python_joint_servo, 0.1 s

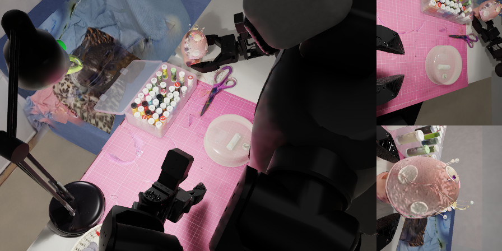R joints 16 -38 6 -71 -33 -25 29, 425 -373 27, 87 39 -31, 41 -91 0, 86. L joints -9 76 -46 -142 23 28 -35, 199 75 136, -8 -70 -71, -99 10 0, 35. Camera 59 382 964, 23 -46 -86, -90 -44 0
right.servo_j([0.275, -0.658, 0.112, -1.232, -0.580, -0.434, 0.503])
right.gripper.move(0.086)
left.servo_j([-0.149, 1.319, -0.803, -2.482, 0.395, 0.484, -0.616])
left.gripper.move(0.035)

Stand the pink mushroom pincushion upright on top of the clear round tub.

right.servo_j([0.272, -0.659, 0.114, -1.229, -0.580, -0.433, 0.505])
right.gripper.move(0.082)
left.gripper.move(0.037)
